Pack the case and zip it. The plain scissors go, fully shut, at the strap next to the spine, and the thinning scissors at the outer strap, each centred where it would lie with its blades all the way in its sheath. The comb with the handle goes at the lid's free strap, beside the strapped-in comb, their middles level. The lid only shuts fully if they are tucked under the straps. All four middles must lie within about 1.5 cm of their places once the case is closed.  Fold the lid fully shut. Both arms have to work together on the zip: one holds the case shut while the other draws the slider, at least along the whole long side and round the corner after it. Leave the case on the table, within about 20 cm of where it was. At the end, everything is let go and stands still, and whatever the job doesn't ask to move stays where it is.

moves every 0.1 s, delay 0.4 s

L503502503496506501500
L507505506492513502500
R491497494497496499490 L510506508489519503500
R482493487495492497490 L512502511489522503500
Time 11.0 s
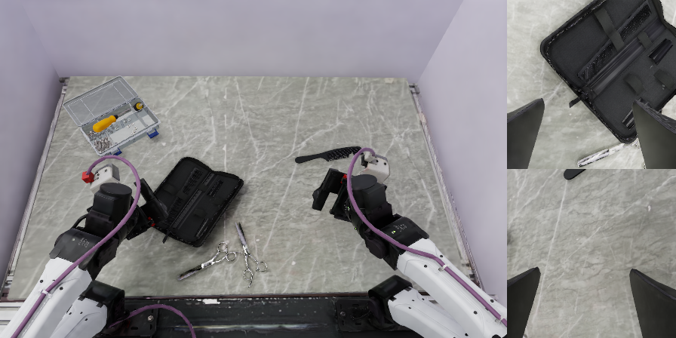C559 R559709364490557581594531490089 L449710351507567574587459529089

R471498480492487496478 L515498512492524503500
R464499478491484496485 L515498512493525504500
R474500485493489497489 L512497509496520503500
R475504483492489497485 L510498509496519504500
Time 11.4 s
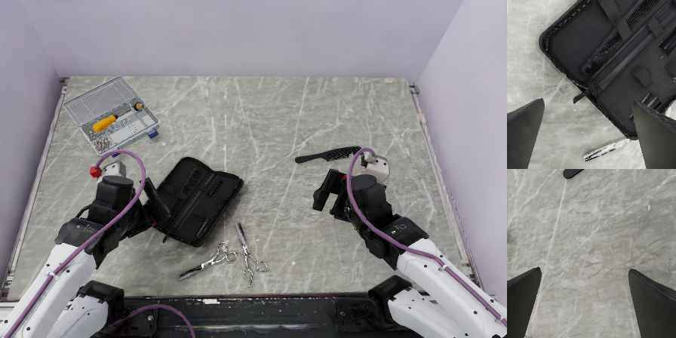C559 R558710362488560579595529492079 L450715351513577563590465524089

R471503482492488497485 L509499508495519505500
R472499485494490499490 L507499508495516504500
R468501483493488499485 L508500507494517505500
R468502483493488499486 L509501506494518506500
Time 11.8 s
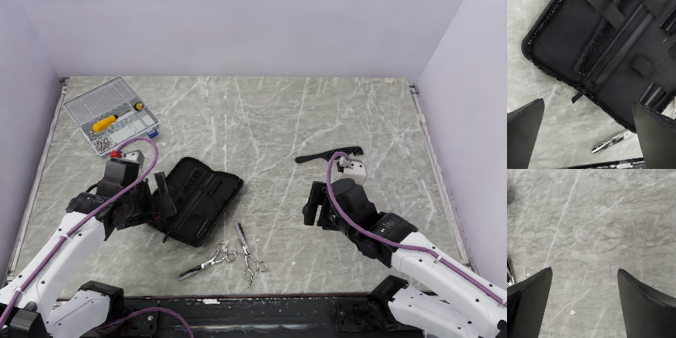C559 R549713355480568570597524505060 L454716354522583552595469509089

R472500486494490499489 L508499505495516505500
R468501483494488497500 L509500505495518506500
R467502482495488495500 L509501503495519507500
R470500485496490496500 L509501503495517506500
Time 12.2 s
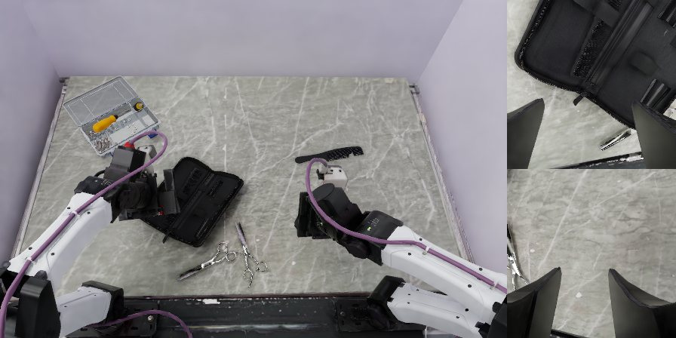C559 R542717349475574562597520515042 L455717356524587544596474500089

R468502483496489494500 L509502503495518507500
R468503483496489494500 L508502503494519508500
R471501486497491495500 L508501503495517507500
R469503483496489494500 L507502504496518508500
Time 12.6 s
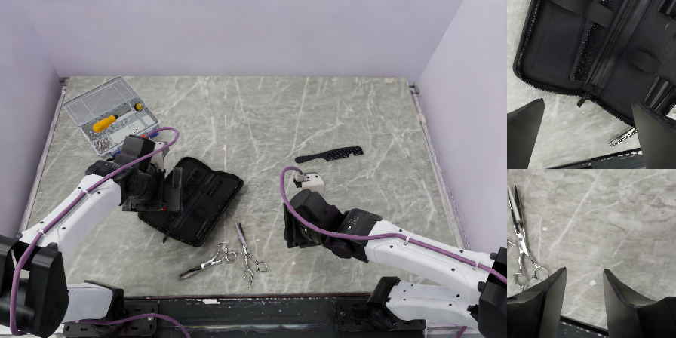C559 R533720343471580552595516528036 L457718358524590535597479488089

R469504482496489493500 L506503503496519510500
R472502486496490494500 L504501502497516509500
R472507484496489493500 L505503503496518511500
R477511485496489492500 L503504503496519512500
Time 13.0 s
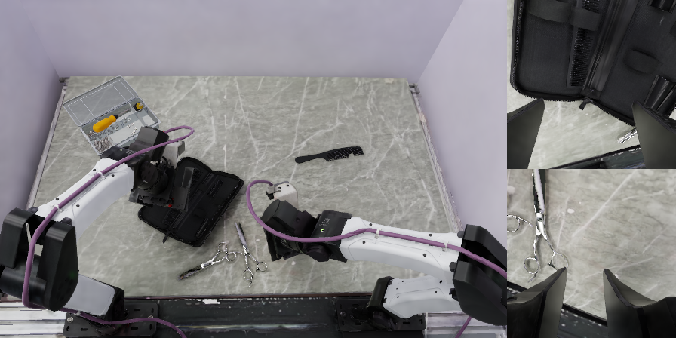C559 R525724337471585544591510539036 L460720360523594526595483474089

R480517488497491494500 L504515504496519512500
R483522490498493497500 L503526503497517510500
R490514496500496500500 L499533500498511508500
R491506500 L499535502500507505500
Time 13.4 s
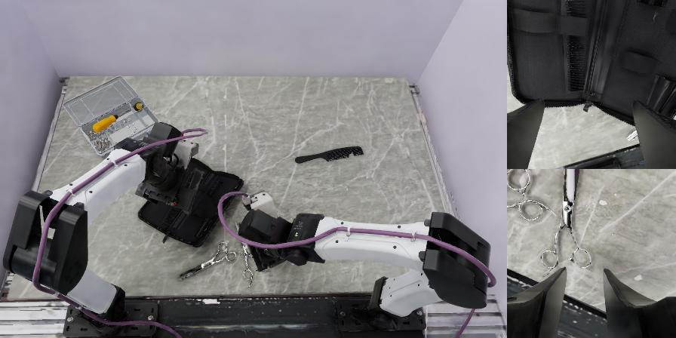C559 R517728332474589537587505549036 L462721361520596519590490459089

R495502500 L499537501501504503500
R497501500 L500537502502503502500
R499502499 L501526503502503501500
R500502499 L501516503502503501500
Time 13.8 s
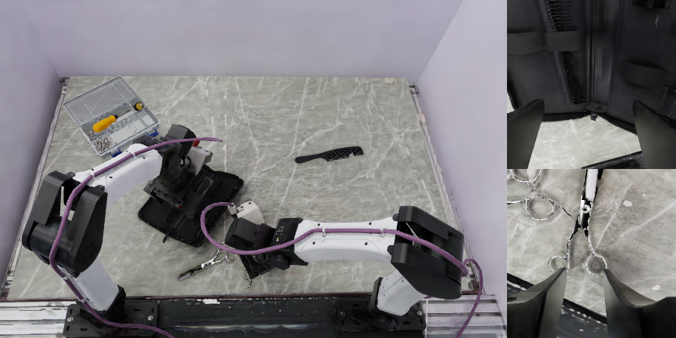C559 R513733329476591533585504553036 L463730361514598512586494449089

R500502499 L502500506505503499500
L503487509509502497500
L505474512512502496500
L506462515515502494500
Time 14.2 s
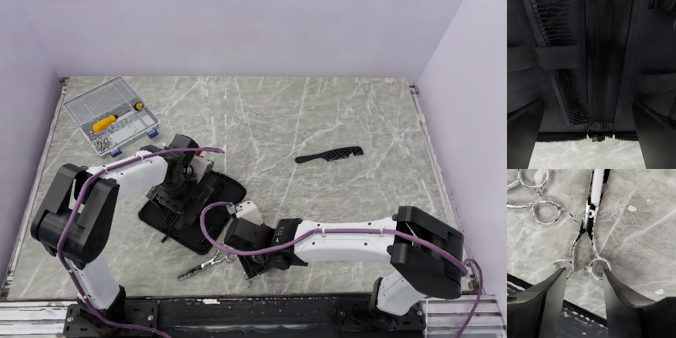C559 R512733329474591534585504553036 L462736361513598512585495448088

L500467526511502495460
L493478536506502497460
L487490544501501499464
L487498532498501500491
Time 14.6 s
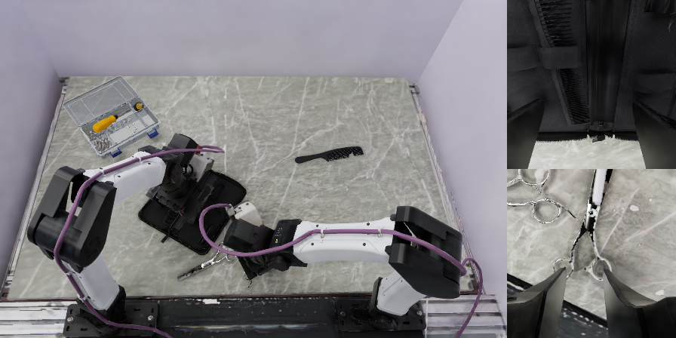C559 R512733329474591533584504554036 L463732363515597519585497447088

L486502527496503500484
L489500523495504500488
L489498528496504499492
L489498527497503499500
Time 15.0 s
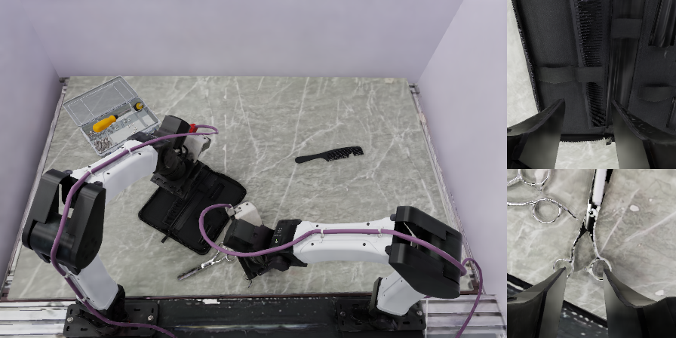C559 R512733329474591533584504554036 L461727376518595526586498449042

L491499516497503499500
L494502510496503499500
L496504507497503499500
L496506508497503499500
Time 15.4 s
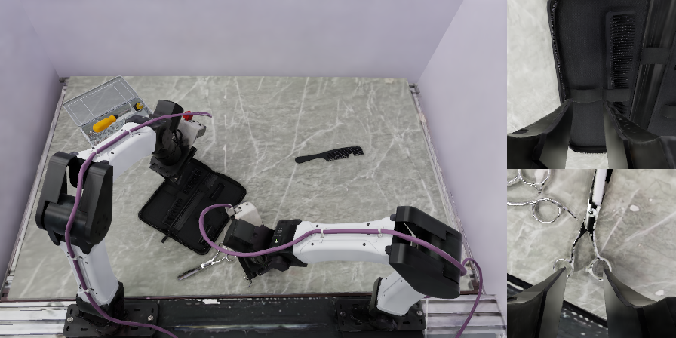C559 R512733329474591533584504554036 L458727384518595524585497448031

L496506507498502499500
L497504508498502499500
L497503508
L497503509
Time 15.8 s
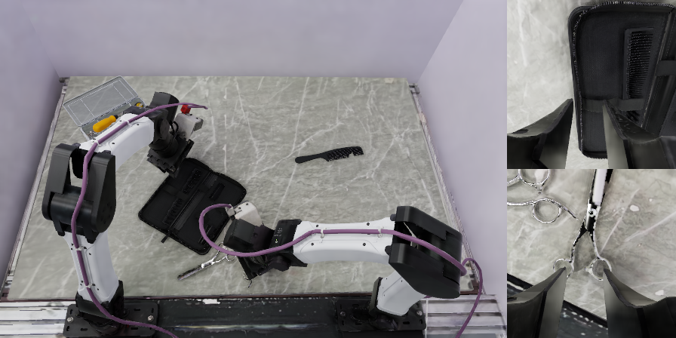C559 R512733329474591533584504554036 L456728388518596522585496447031

L497503507
L498502505
L499500503
L500499502
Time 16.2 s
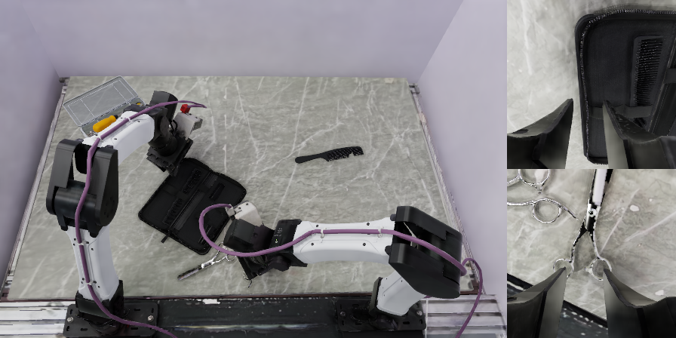C559 R512733329474591533584504554036 L455730390518596521584495446031

L500498502
L500498502
L499498502
hold
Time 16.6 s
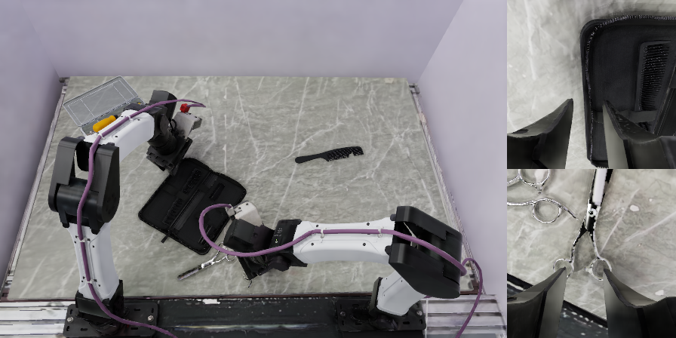C559 R512733329474591533584504554036 L454731391518596520584495446031

hold
L500501498
L501501498
hold
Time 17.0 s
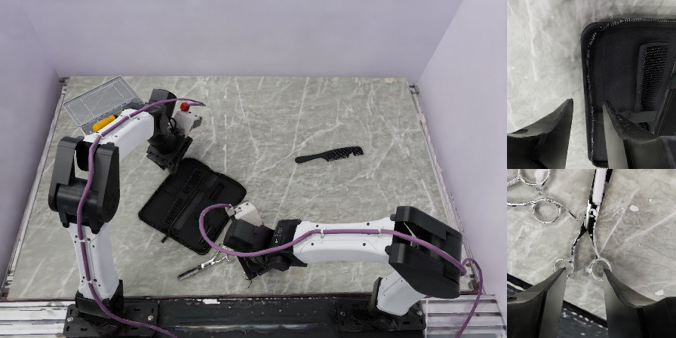C559 R512733329475591534584504554036 L455730392519596521584495446031

hold
hold
hold
R498500498500502499500
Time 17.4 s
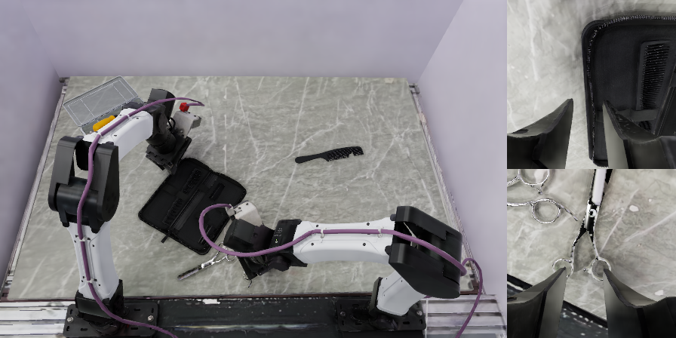C559 R512733329475591534584503554036 L454730392520596519584494446031

R496501496
R495501495499503499500
R495499497499504500500
R494495500499504501500
R494494501500503502500
R494493501
R495494501
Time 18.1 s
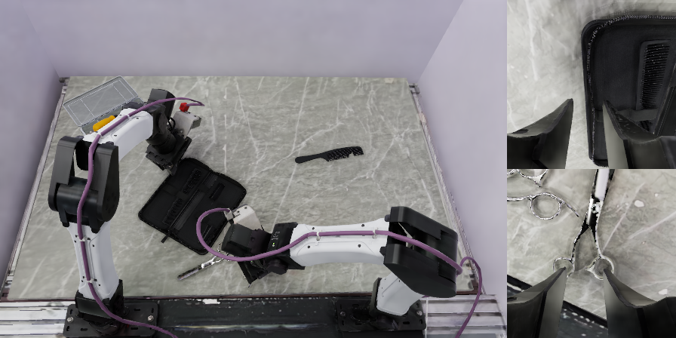C559 R513735327477591533584501554036 L454730392520596519584494446031

R495494502
R496495502
R497496501
hold
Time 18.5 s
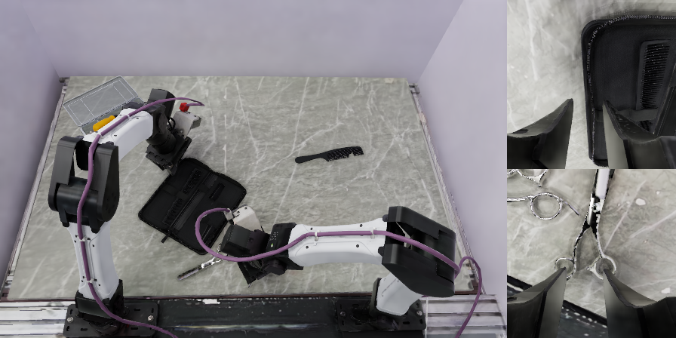C559 R512735327477591534585502553036 L454730392520596519584494446031

hold
hold
hold
hold
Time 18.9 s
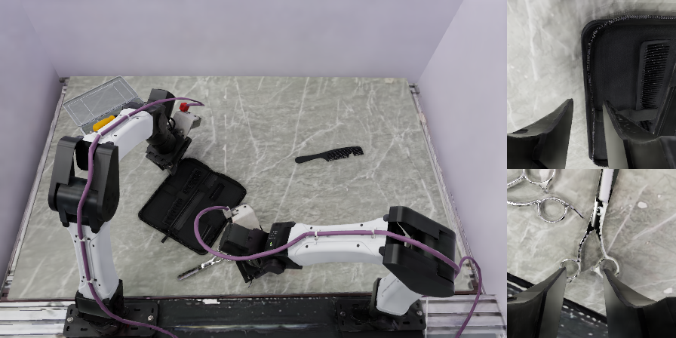C559 R511734328476591534585503552036 L454730392520596519584494446031

R501504500499500498500 L497505499498498500500
R503510500499500497500 L494509497497496500500
R504513499498500495500 L495513496496496500500
R506515499498500495500 L495516494495497501500
R506514499498500495500 L496518494494497501500
R505512499499500496500 L496518493495498501500
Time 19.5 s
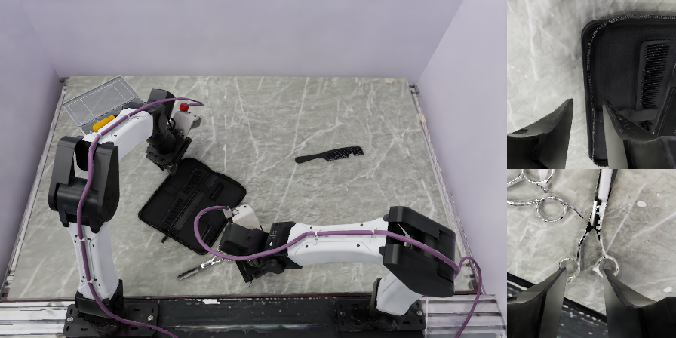C559 R511734328477591534586502552036 L454731391519596519584494446031

R504510498499500497500 L496514494496498501500
R505510499499500497500 L496512495496498501500
R506511499499500496500 L496512495496498501500
R506512499499500496500 L496513494496498501500
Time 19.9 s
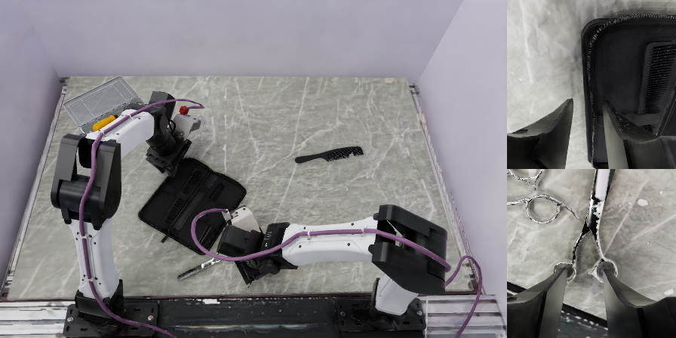C559 R513737327481593533586499552036 L454735390519597515584492447031

R506512498499500496500 L496512495496498501500
R507513498498500496500 L496513494496498501500
R508513498498500496500 L496514494496498501500
R508513498499500496500 L496514494496498501500
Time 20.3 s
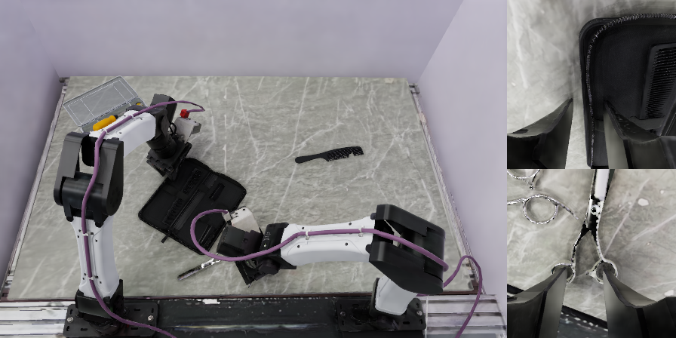C559 R512738327482593532586499552036 L454736390518597514584492447031

R508513498499500496494 L496514494496498501500
R507513498499500496494 L496514494496498501500
R508513498499500495495 L496514494496498501500
R509513498499500495500 L496514494496498501500
R510513498499500495500 L496514494496498501500
R510513498499500495500 L496514494496498501500
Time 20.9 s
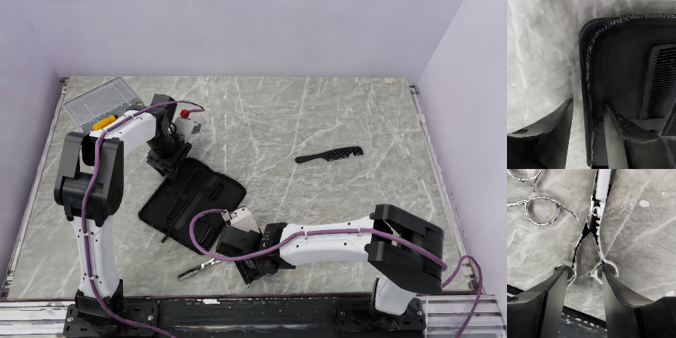C559 R512738327482593532586499552032 L454736390518597514584491447031

R510513498499500495471 L496514494496498501470
R510513498499500495470 L496514493496498501470
R512513498499500495481 L494514495496498502481
R512513498499500495482 L495515493496499502494
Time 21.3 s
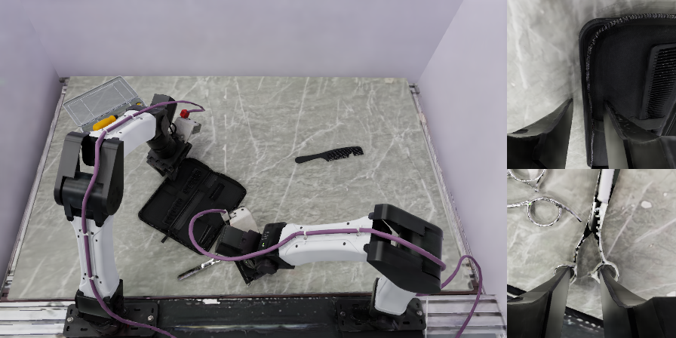C559 R512738327482593532586499552030 L454736390518597514584491447031

R512513498499500495482 L495515493496499502494
R512513498499500495490 L495515493496499502494
R512513498499500495490 L495515493496499502494
R512513498499500495490 L495515493496499502494
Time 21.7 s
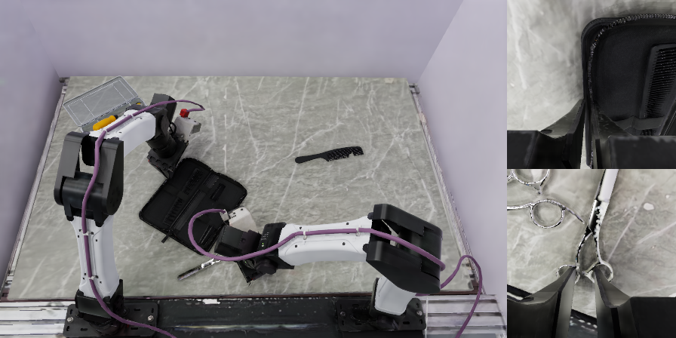C559 R511738327481593532586500552019 L454736390519597513585490448007

R512513498499500495490 L495515493496499502494
R512513498499500495490 L495515493496499502494
R512513498499500495490 L495515493496499502494
R512513497498500495490 L495515493496499502494
R512513497499500495490 L495515493496499502494
R512513497499500495490 L495515493496499502494
R507498499500500500490 L495509495498499502494
R502484501502500505490 L496503498500499501494
R496471503503500510490 L496497500501499501494
R494465503502502509490 L502495510502494501494
R493463505500506506490 L507492520502489500494
R492472506497509501490 L515493529502486500494
R490477507495512499490 L520496532501484500495
R491487509494514497490 L529501520499486501495
R495495508492516494490 L536502509497488501496
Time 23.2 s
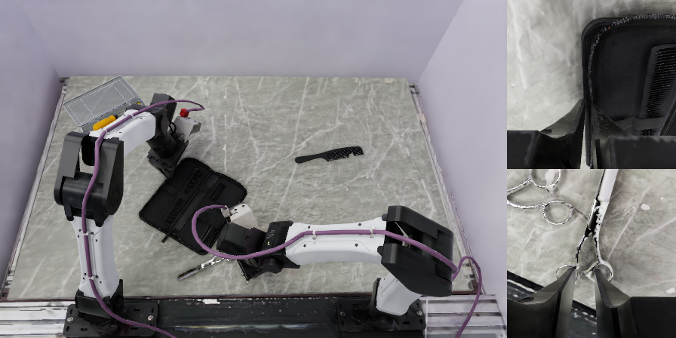C559 R510732328476591534586503551019 L454735391519597514585491449007

R496498508491517494490 L539502495497491501496
R494496508490518495490 L540502488497493500497
R493495507490518496490 L536502479497494501497
R492495506489518497490 L534502475497495501497
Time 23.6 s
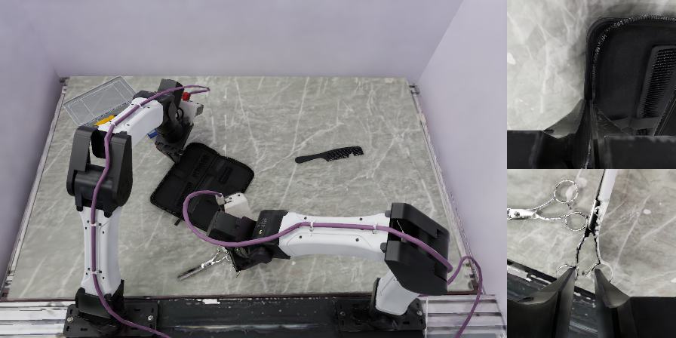C559 R504725330480592533591505541019 L461734403517596520591492460005

R493495504488517497490 L523502479498495501498
R493496503487517497490 L512502484498496501498
R493495503487517497490 L502500490499496501498
R493496503487517498490 L499497495
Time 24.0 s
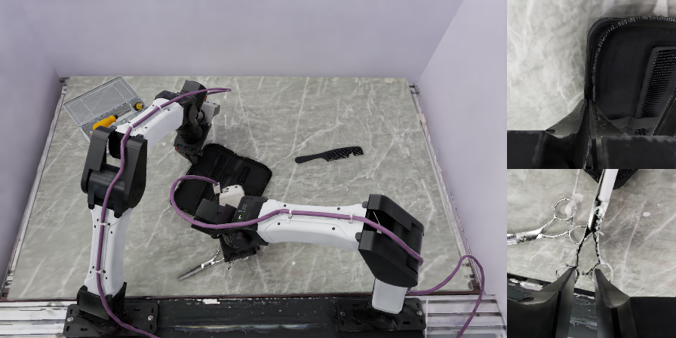C559 R500725333490595530597502525019 L473733400517596520593492463003

R495499502488516498490 L499497495500497500523
R496501501488516498490 L499497495500498500523
R499505499489512497490 L500488497502498499519
R501507497490509497490 L502476503506500498500
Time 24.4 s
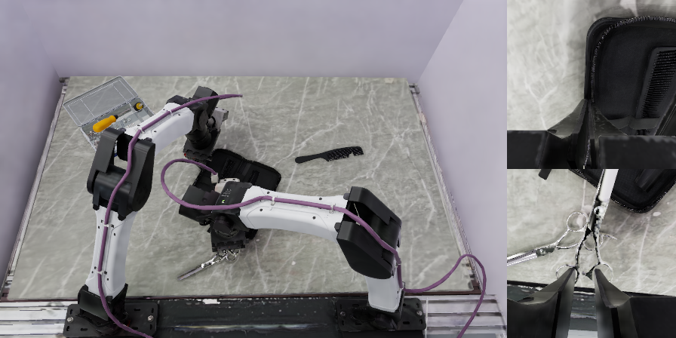C559 R496724335495597524599502512019 L477735397516597518593491464003

R504509495492506496490 L503472504504494498500
R506509495493504496490 L503475502501488499500
R505508496494503496490 L502485499496481500500
R505509496494502497490 L501492497493477501500
